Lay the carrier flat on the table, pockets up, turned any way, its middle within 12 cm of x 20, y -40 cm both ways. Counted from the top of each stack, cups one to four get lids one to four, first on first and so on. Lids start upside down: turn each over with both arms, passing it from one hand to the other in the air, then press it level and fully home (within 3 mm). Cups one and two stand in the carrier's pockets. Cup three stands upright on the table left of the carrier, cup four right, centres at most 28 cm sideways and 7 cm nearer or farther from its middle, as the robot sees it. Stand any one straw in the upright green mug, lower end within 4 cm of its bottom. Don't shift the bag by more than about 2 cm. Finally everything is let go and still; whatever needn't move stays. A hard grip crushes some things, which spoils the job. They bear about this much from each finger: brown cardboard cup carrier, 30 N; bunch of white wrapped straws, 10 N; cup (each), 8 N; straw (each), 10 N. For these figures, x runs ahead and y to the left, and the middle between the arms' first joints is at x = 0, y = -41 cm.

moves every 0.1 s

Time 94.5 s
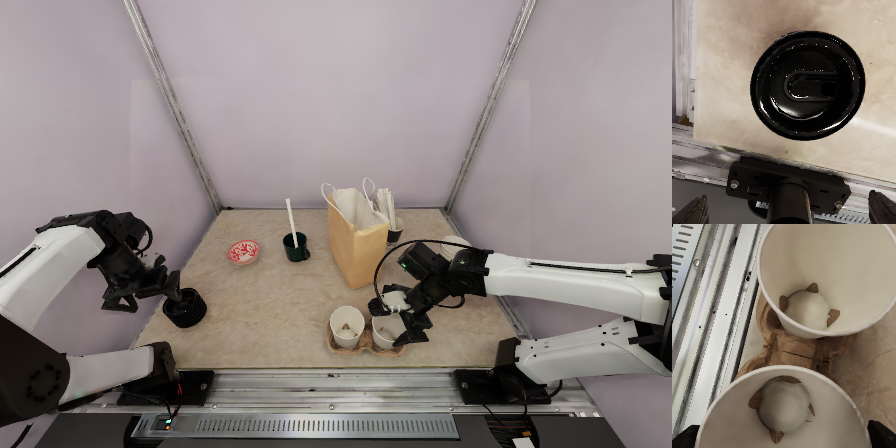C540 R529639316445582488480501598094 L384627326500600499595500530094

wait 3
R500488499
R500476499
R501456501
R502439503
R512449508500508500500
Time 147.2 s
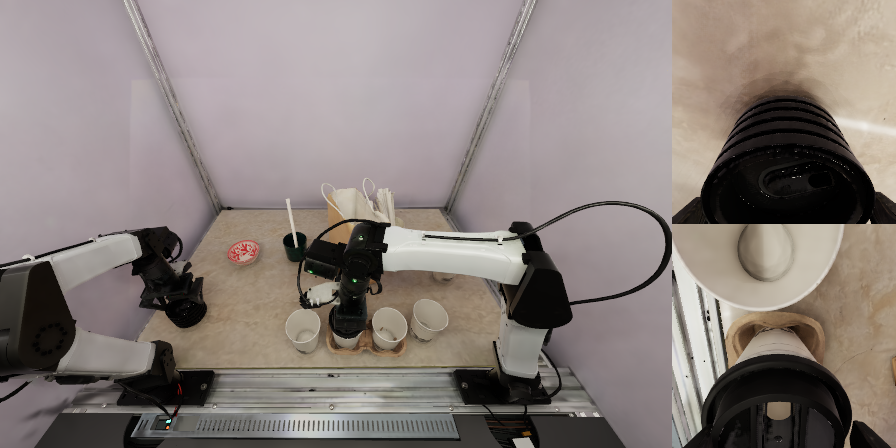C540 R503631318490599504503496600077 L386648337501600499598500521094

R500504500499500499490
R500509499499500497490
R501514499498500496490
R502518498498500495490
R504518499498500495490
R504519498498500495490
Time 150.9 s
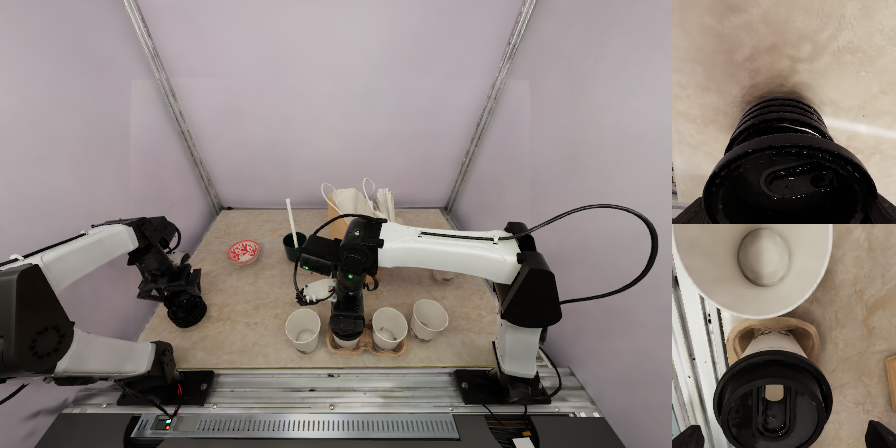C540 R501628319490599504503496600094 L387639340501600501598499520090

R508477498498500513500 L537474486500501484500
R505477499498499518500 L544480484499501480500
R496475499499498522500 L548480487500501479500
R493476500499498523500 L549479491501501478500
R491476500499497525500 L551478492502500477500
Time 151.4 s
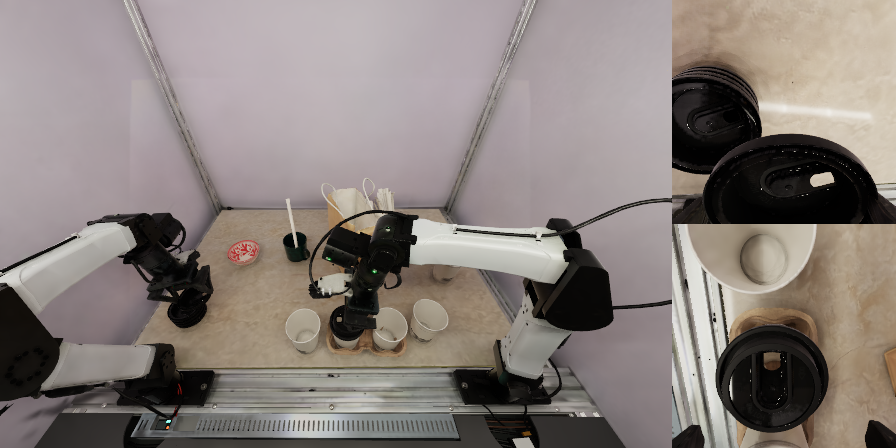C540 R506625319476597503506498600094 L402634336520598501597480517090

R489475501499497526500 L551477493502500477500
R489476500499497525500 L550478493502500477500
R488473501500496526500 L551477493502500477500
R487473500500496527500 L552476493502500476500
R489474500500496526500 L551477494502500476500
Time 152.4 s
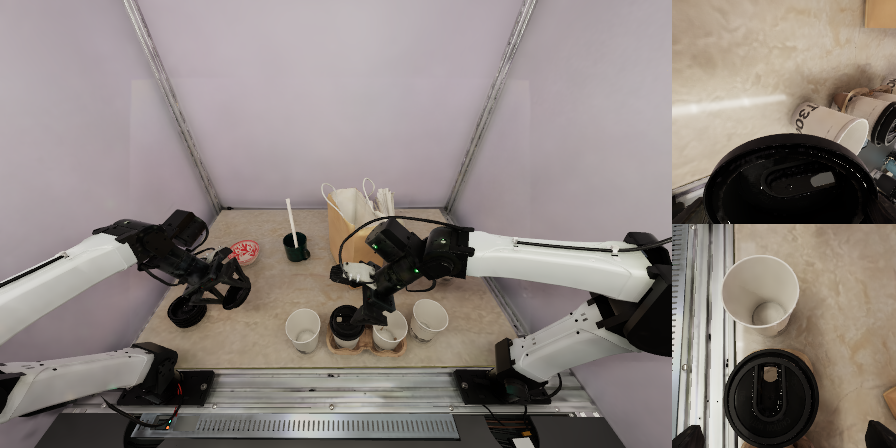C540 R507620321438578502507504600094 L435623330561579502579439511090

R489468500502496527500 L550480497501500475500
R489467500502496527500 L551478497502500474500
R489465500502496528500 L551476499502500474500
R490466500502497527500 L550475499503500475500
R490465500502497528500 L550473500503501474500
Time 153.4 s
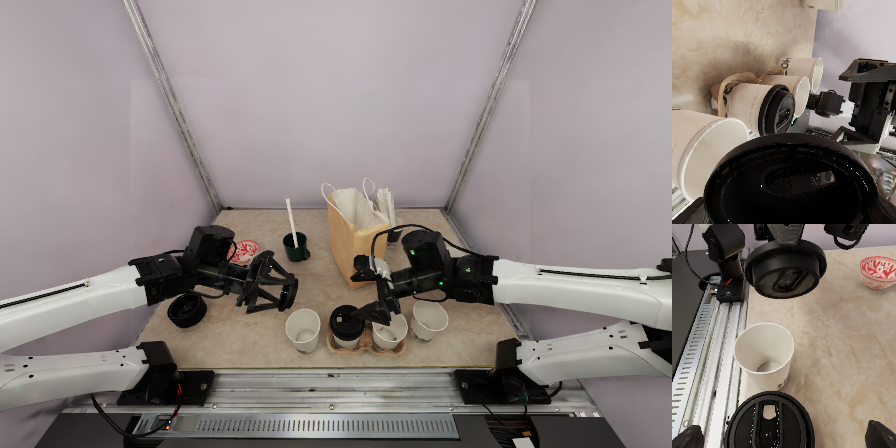C540 R507614322410544503506506600094 L469614325590543499543410508090

R495460499504497528500 L548468503506500474500
R495459499504496528500 L547466503507499474500
R496459499505496527500 L544466503507499474500
R497462498505497523500 L531468504507499479500
R498463497505497521500 L525469504506498480500
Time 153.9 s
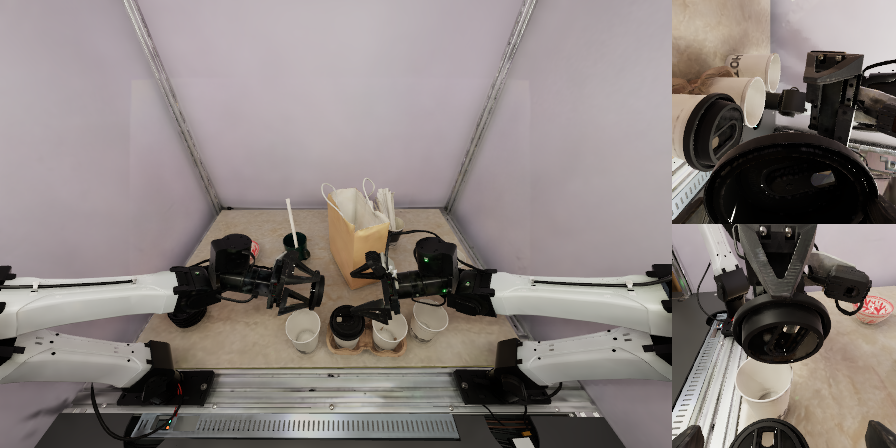C540 R506610323403524504505506600094 L485610324597524499524403507090

R498465497505497519500 L520470503506498482500
R499469497505497517500 L520475500506499483500
R500472498504497516500 L517480500505500486500
R500475498504497514500 L513480501505500487500
R500478498503497512500 L511480500505500488500
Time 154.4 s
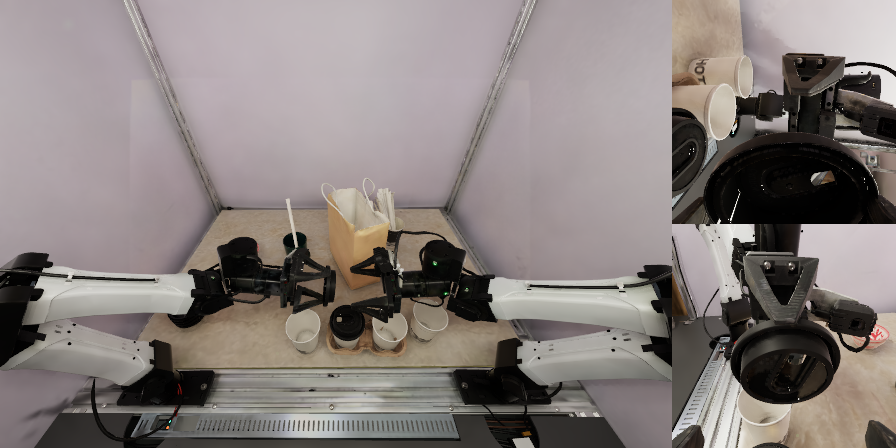C540 R506606323401511503504505600094 L492607324599513499513401506090

R500480498503498510500 L509480500505500488500
R500481498503498510500 L509480499505500489500
R501483498503498509500 L509481499505500489500
R501484498503498509500 L508481499505500490500
R501485498503498507500 L505482500505500491500
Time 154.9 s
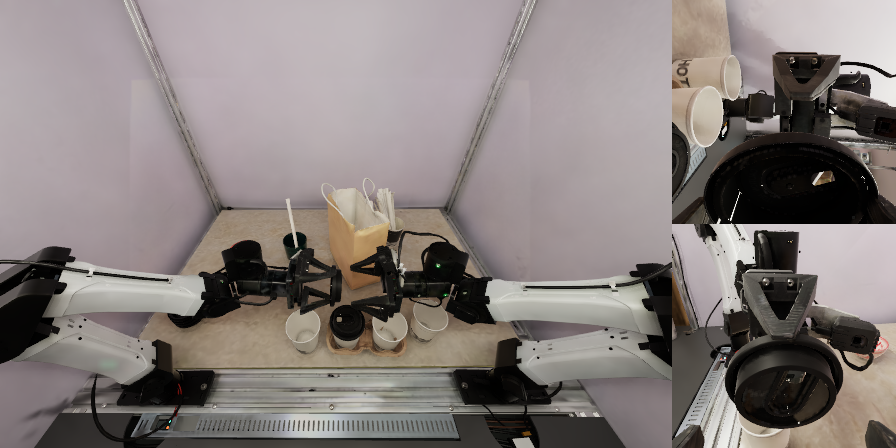C540 R506604323400506503504505600094 L496606323600508499508400505090

R501485498503498506500 L502482501505499492500
R501486498503498505500 L501482501505499492500
R501487498503498505500 L501483500505500493500
R500488498503498505500 L500484500505500494500
R500491498502499504500 L500487500504500495500
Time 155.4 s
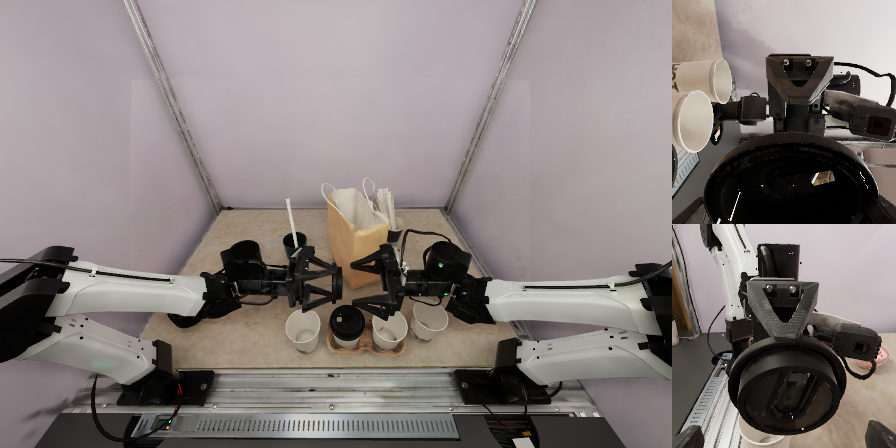C540 R506601322400501502502503600094 L496604324600504499504400503090

R500494499 L500490500503500496500
L500493500502500497500
L500496500
hold
hold
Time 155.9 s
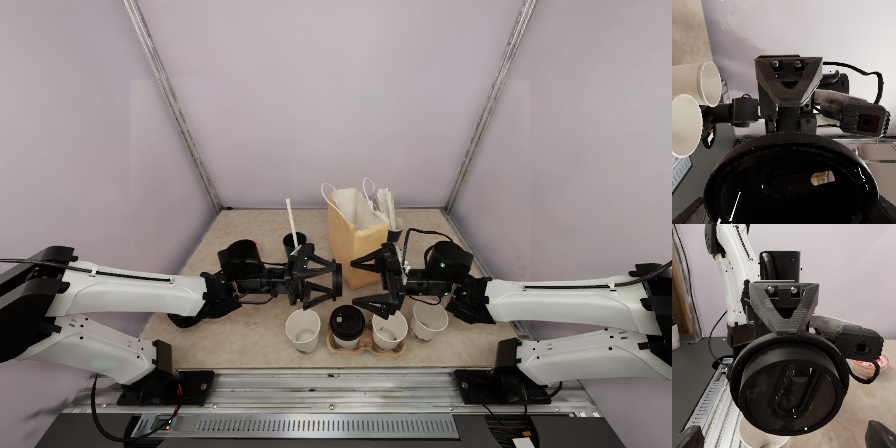C540 R506600322400499502502502600094 L496601324600500499500400501090

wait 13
R495501502
R491501504
R487501505
R487498506
R487490505
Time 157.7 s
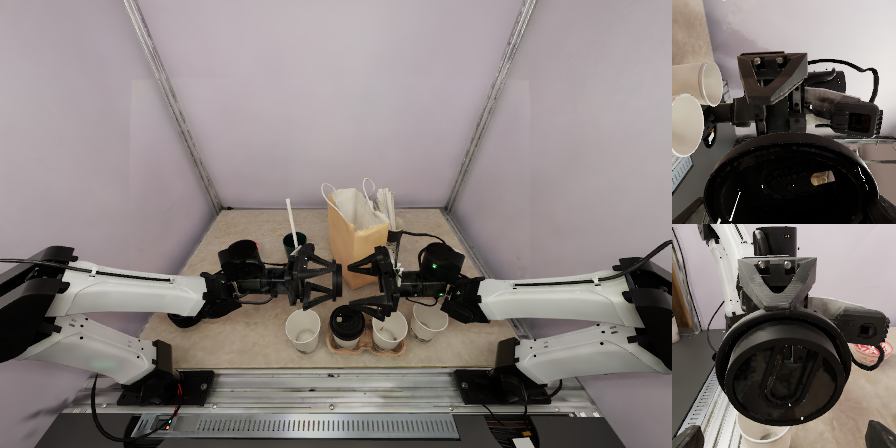C540 R504605323400504502502505600094 L496602324600501499501400501090

R486483504503500504500
R486482504504500504500
R485482504504501505500
R487484504503501504500
R490485503503501504500
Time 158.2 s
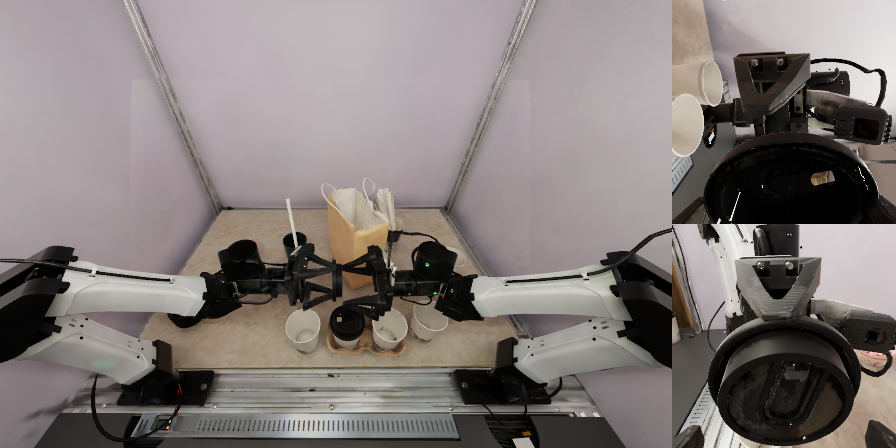C540 R501605323400504500501506600094 L496602324600501499501400501090

R493483504504501505500
R494483504504501505500
R494484504503501505500
R494484504503501505500
R495486503503501504500
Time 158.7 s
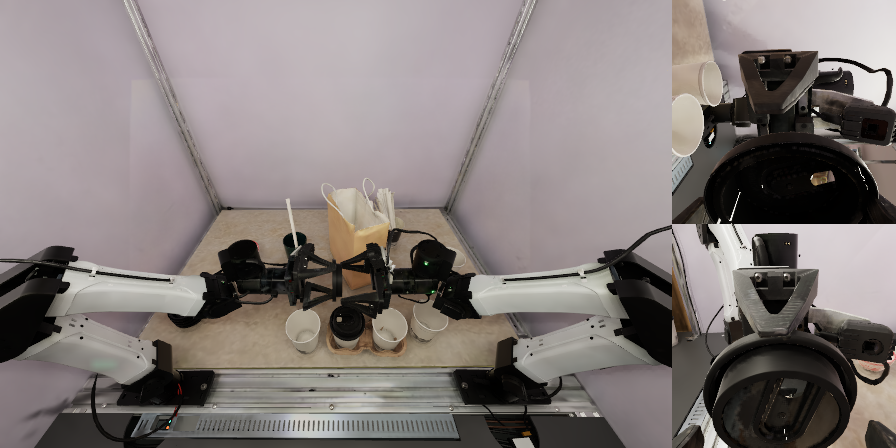C540 R500602324400502501501504600094 L496602324600501499501400501090

R497490501502501503500
R499495500
hold
hold
hold
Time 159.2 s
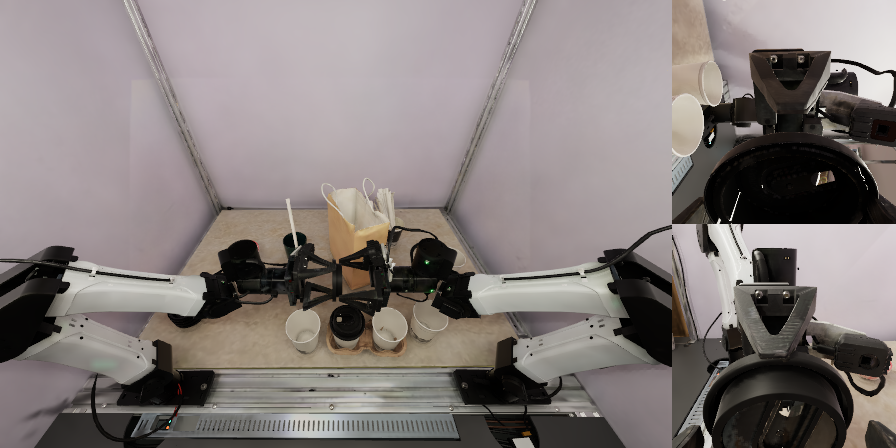C540 R499600324400500502502502600094 L496602324600501499501400501090

hold
R500501500500500499472
R500501500500500499472
R500501500500500500482
hold
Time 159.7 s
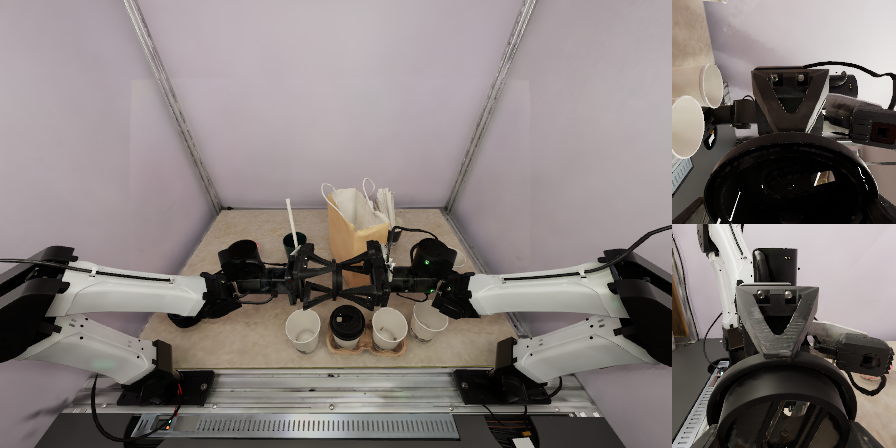C540 R499600324400500502502502600071 L496602324600501500501400501090

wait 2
R501501500500500500506 L500500499500500500514
R501501500
R501501500
R501501500
R500500500
R500501500
L484501500
L470501501
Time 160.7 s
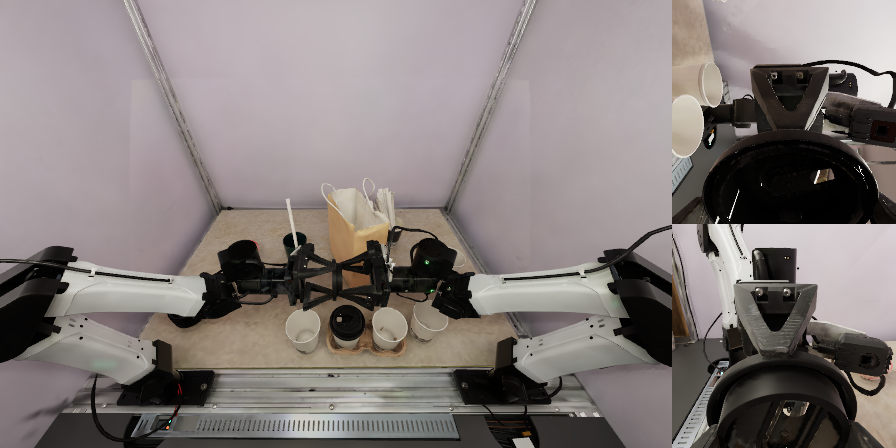C540 R499600324400500502502502600071 L495602324600500500500400501093

L456502500
L464503500
R505504499500500492500 L465511499499501509500
R510508498500500485500 L465520498497502517500
R512508497500500484500 L466525499496501519500
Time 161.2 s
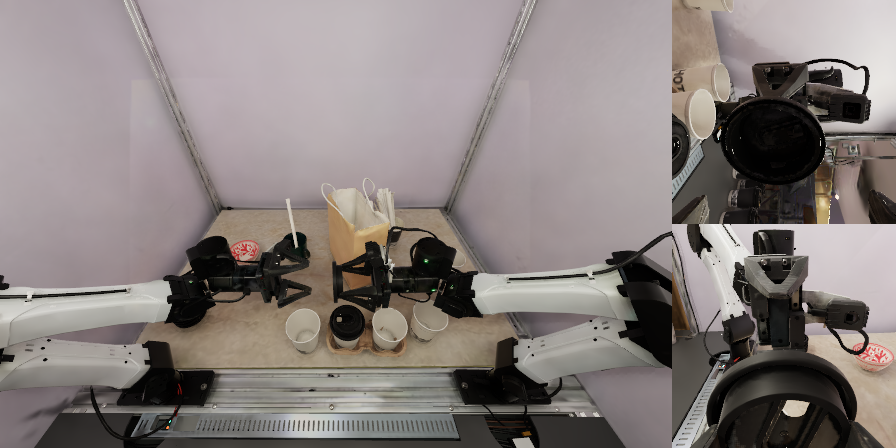C540 R500601323400505501502503600071 L480600325600504503504400499093

R514508495501499481500 L462527499495500522500
R516516496500499477500 L462532498493501524500
R514521497499500477500 L466529499493501522500
R517522496498500475500 L462525499494501522500
R519523495498500474500 L460527495493502523500
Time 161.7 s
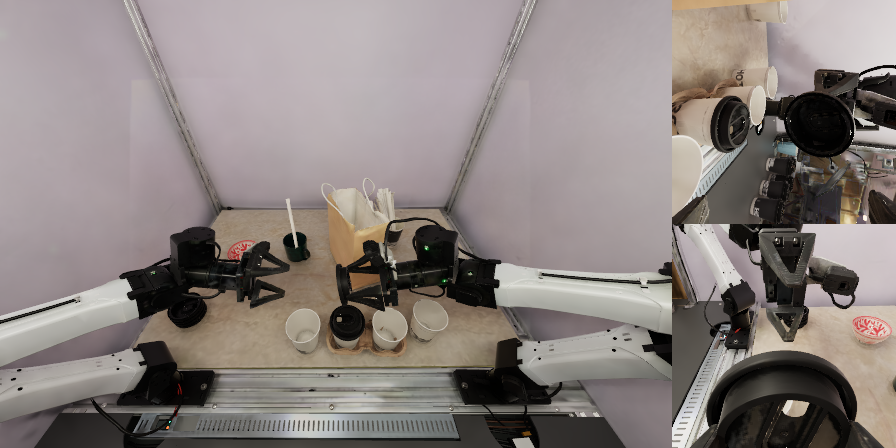C540 R504602322403525501502502600071 L467606327596527506527404502093

R518520495499500477500 L464524495493502521500
R520519494499499476500 L460524493494501521500
R522520492499499475500 L458525490493502522500
R520517493499499477500 L462522490493502519500
R522517492499498476500 L459520491494502519500
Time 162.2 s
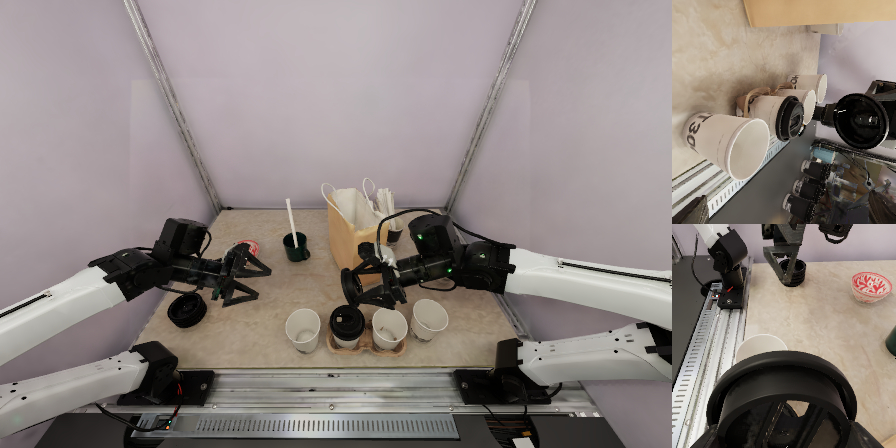C540 R509605323412547504505501600071 L452612329586549509549413506093

R523522491499498474500 L459522489493503520500
R521521491498498476500 L463519490493502518500
R522522489498498475500 L460520492493501520500
R524522489498498474500 L457522491493501521500
R522518489498498477500 L461519492493501519500
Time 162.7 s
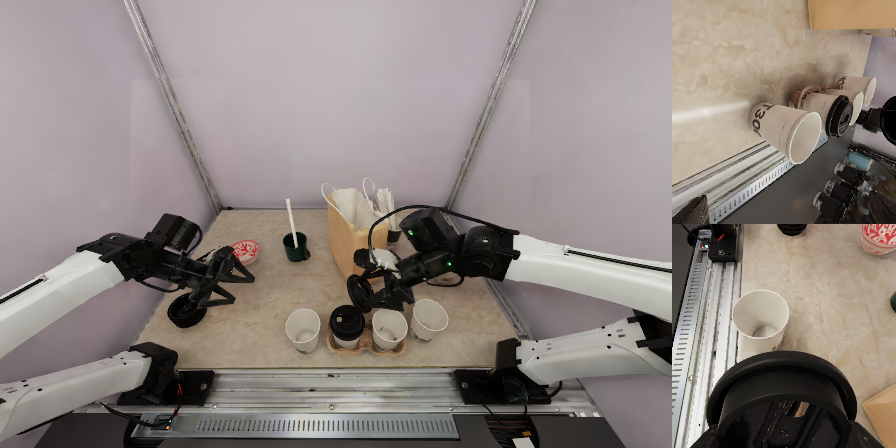C540 R513610322426567504506500600071 L438618329573568508567426510093

R523517489498498476500 L459518492493501520500
R525518489498498474500 L457518491493501521500
R523516490498497476500 L461515492494501519500
R524516490498497476500 L458516493494500520500
R528517489498498474500 L457517492494500521500
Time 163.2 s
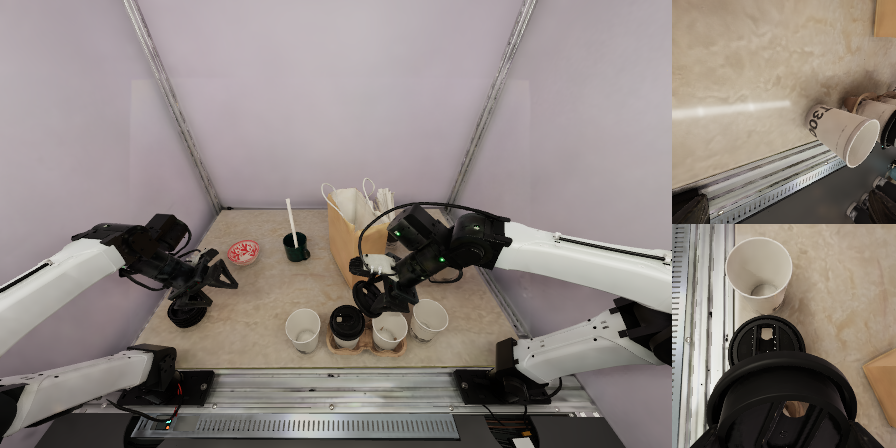C540 R518613321444582504506499600071 L424624329556583507582444513093

R526515489498498477500 L461515493494500518500
R526514488498498476500 L458515494493499520500
R529514489497498474500 L456515494493499520500
R526512489497498476500 L461513494493499518500
R528512489497498475500 L458514494493498519500
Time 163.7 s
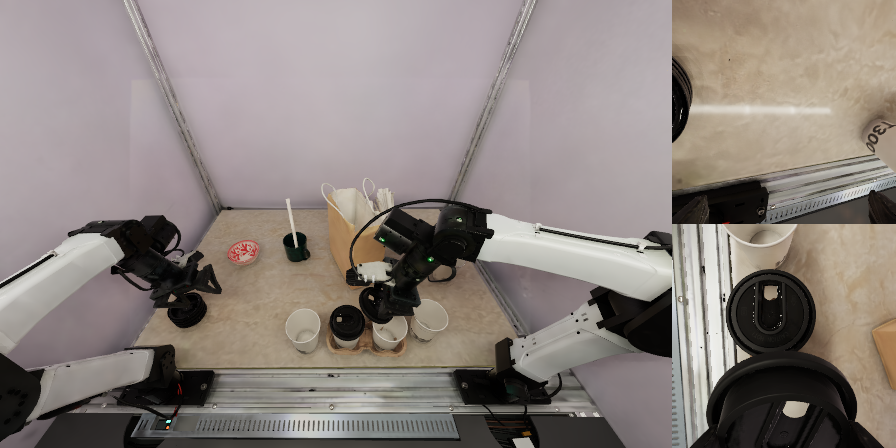C540 R522617319464593503505499600071 L410629331535593506592464517093

R531513488497499474500 L456514494493499521500
R529510489498499476500 L460513494493498519500
R529510489498499475500 L458515494493498520500
R530509490497500475500 L460516494494498519500
R529507490497501476500 L462517494494497518500
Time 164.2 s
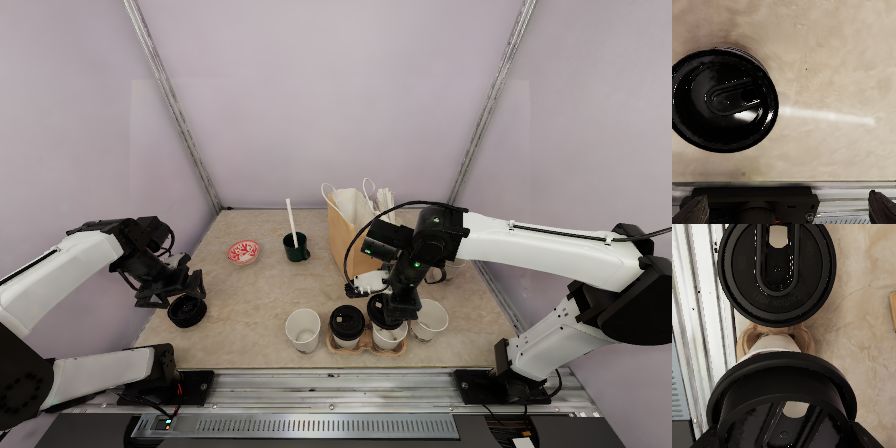C540 R527621318486599502503498600071 L396633331513599504597486519093

R526505491497501481500 L470521493494498514500
R523501491498501487500 L479524492494498510500
R519499492498501491500 L485525492494499506500
R516498493498500493500 L489522493495498504500
R515498493497500493500 L491518494495498503500
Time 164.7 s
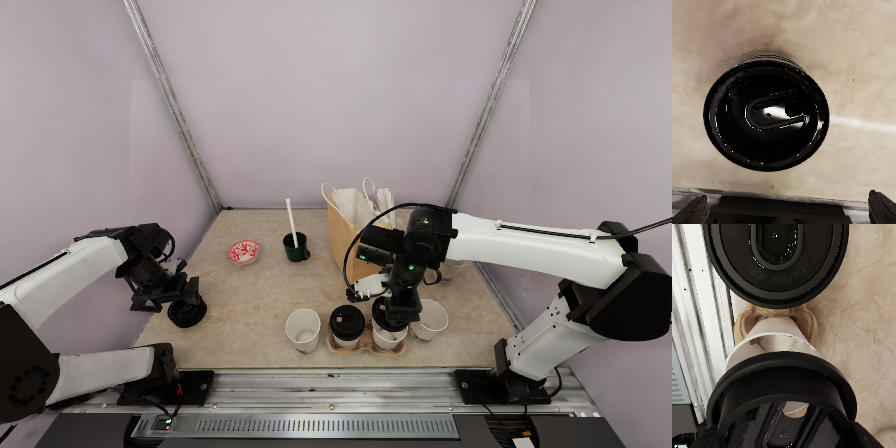C540 R530623318495600502503498600071 L390639331503600503598496520093

R514498492497500494500 L493516494495498503500
R512497493497500494500 L493516493495498502500
R509498494498500496500 L494516491495498502500
R506498496499500497500 L494516491495498502500
R504500498 L495513491495498501500
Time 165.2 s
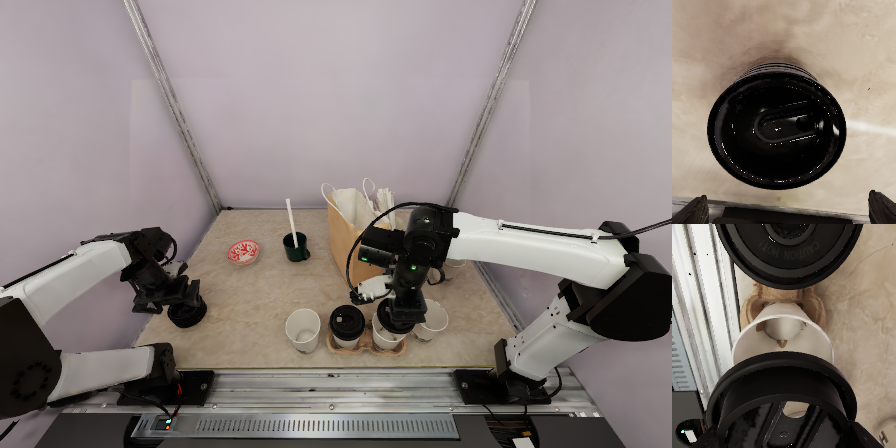C540 R533622316499600500503500600071 L388643332501600503598499520093

L496510491495498501500
L497508490495498500500
L498508489494498500500
L498508489494498500500
L499507489494498500500
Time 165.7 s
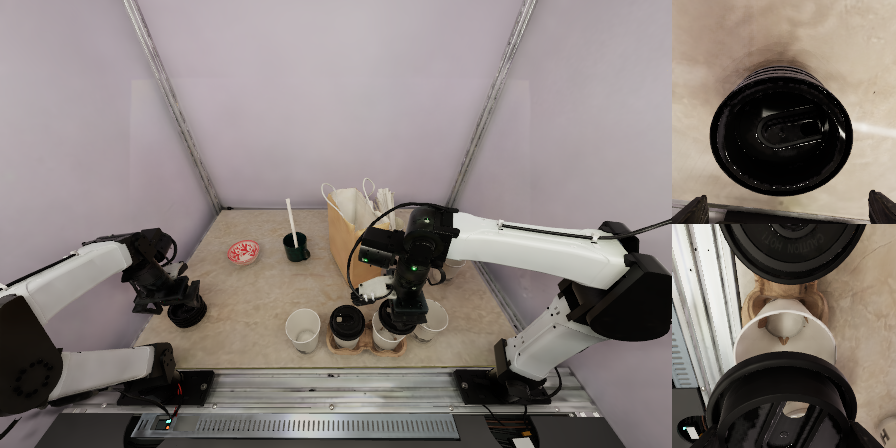C540 R533622315500600500503500600071 L388644332500600502598499520093

L499506490495498500500
L500503492496498500500
L500501495
L500500497
L500500497
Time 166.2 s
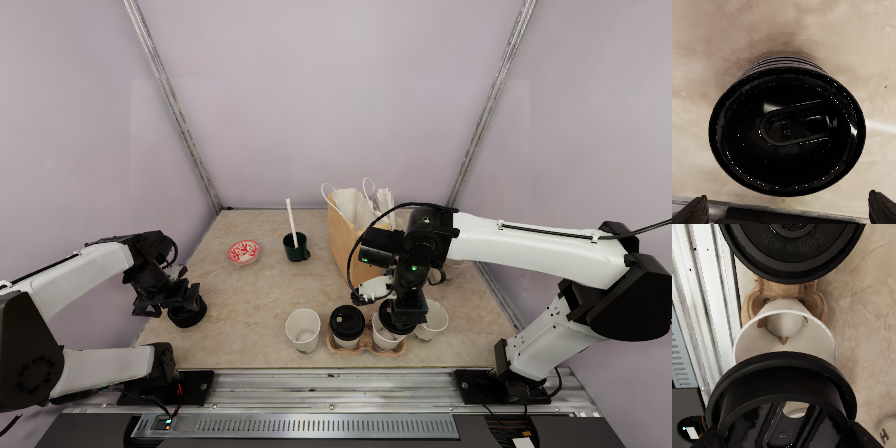C540 R533622316500600500503500600071 L387645330500600500598500520093

L500500498
hold
hold
hold
hold
